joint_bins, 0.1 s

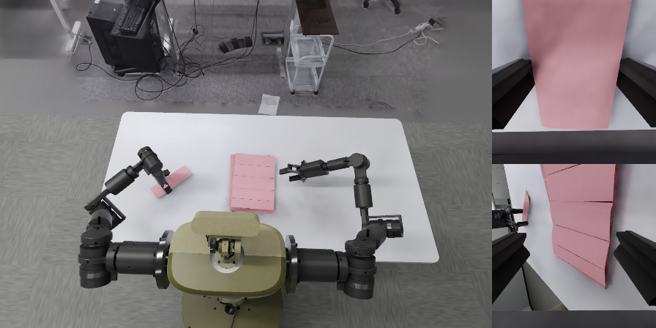R joints -62 55 79 -80 89 94 13, 456 -228 127, 4 79 -62, -1 -62 -79, 76. L joints -120 -67 139 -99 -39 102 -3, 426 369 4, -1 0 -100, -73 -68 1, 70. Camera -142 -41 1379, 46 0 -89, 4 -100 2

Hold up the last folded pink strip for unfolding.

128 128 128 128 128 128 128 254 127 128 128 126 127 130 127 223
